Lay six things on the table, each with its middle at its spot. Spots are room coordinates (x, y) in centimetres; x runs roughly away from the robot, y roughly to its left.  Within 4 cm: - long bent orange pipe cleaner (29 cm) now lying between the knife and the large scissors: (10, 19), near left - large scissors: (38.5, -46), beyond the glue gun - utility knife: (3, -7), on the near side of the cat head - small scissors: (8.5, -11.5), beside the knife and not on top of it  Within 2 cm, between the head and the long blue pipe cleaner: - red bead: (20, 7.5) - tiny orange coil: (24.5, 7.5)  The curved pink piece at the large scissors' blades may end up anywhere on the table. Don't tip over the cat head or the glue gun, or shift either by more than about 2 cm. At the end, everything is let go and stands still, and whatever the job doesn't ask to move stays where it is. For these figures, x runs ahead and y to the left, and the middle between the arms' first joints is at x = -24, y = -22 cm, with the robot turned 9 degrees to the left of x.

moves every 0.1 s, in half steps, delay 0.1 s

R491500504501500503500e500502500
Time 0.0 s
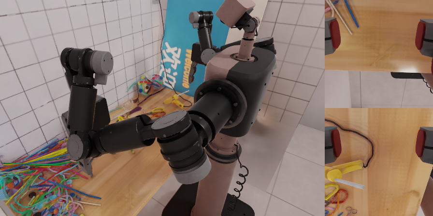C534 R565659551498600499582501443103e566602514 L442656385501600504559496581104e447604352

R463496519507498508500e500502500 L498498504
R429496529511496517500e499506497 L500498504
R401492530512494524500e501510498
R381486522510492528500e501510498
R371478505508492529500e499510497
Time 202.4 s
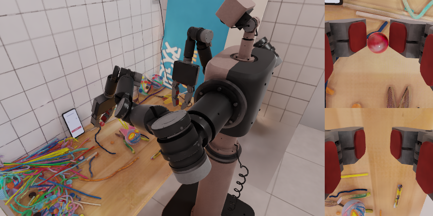C534 R529670499489598486576499435038e570620513 L414684479463588529561500579022e471602392

hold
hold
hold
hold
hold
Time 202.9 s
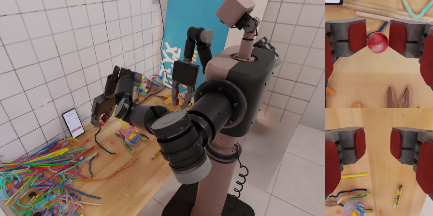C534 R529670499489598486576499435038e570620513 L414684479463588529561500579022e471602392

hold
hold
hold
hold
hold
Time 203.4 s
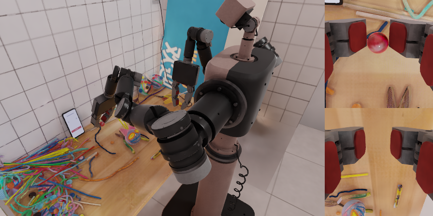C534 R529670499489598486576499435038e570620513 L414684479463588529561500579022e471602392

hold
hold
hold
hold
hold
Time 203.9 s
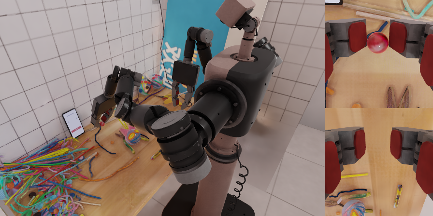C534 R529670499489598486576499435037e570620513 L414684479463588529561500579022e471602392

hold
hold
hold
hold
hold
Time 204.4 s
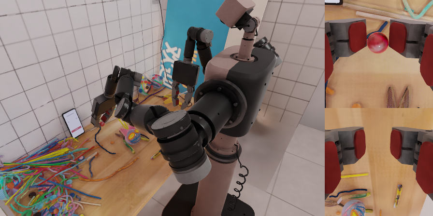C534 R529670499489598486576499435038e570620513 L414684479463588529561500579022e471602392

hold
hold
hold
hold
hold
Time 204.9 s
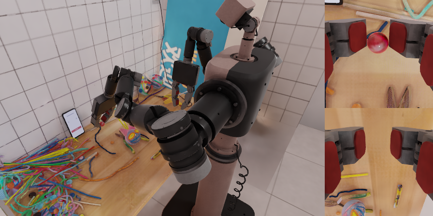C534 R529670499489598486576499435038e570620513 L414684479463588529561500579022e471602392

hold
hold
L500502496500502500500e494508495
L498504486496508498500e489508490
L499506472493514496500e484500487
